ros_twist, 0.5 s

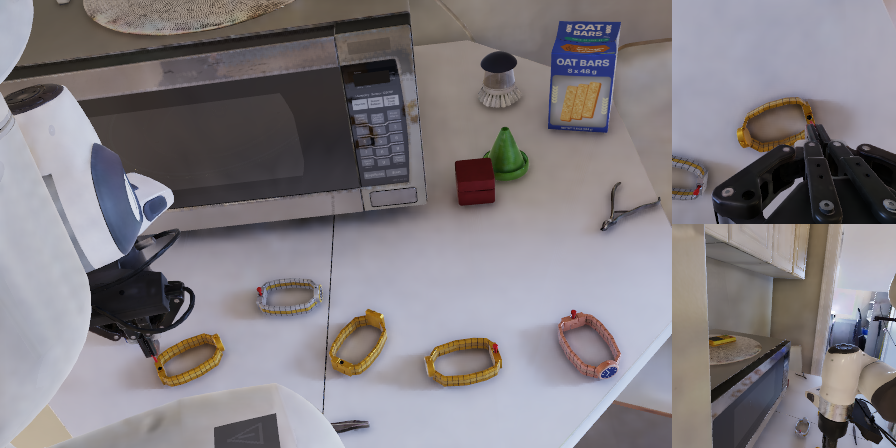R 375 227 55, 0 1 -100, -32 95 1, 5. Camera -101 -184 691, 71 23 -66, 17 -97 -15

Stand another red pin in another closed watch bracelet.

twist: {linear: {x: 0.001, y: 0.000, z: -0.007}, angular: {x: 0.00, y: 0.00, z: 0.00}}
gripper: {position: 0.000}
